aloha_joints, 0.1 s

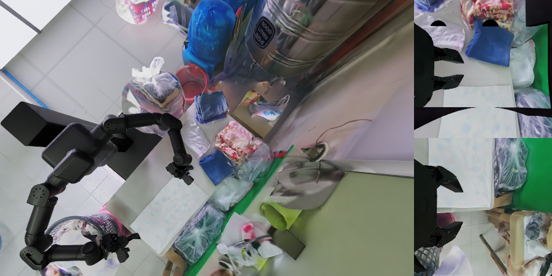R joints -85 -69 92 -103 -125 37 -51, 534 -349 131, 47 -10 -88, -5 -99 9, 93. L joints -56 48 -53 -90 137 60 90, 505 275 88, 23 21 -95, -1 -98 -22, 39. Camera 534 429 1438, -6 9 -99, 77 64 1
[-0.982, 0.842, -0.917, -1.563, 2.385, 1.055, 1.567, 0.36, -1.486, -1.209, 1.605, -1.799, -2.175, 0.654, -0.893, 0.87]

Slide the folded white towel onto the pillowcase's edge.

[-0.866, 1.078, -0.906, -1.858, 2.364, 1.011, 1.488, 0.37, -1.486, -1.256, 1.592, -1.891, -2.173, 0.617, -0.914, 0.99]
